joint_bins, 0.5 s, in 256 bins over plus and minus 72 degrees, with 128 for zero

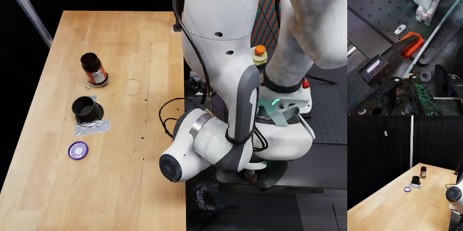R joints 15 30 27 -141 -14 120 14, 158 183 3, -53 -50 -69, -69 73 0, 30. Camera 320 480 745, 3 -46 -89, -100 -7 0

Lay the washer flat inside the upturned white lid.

129 131 127 129 127 130 129 78
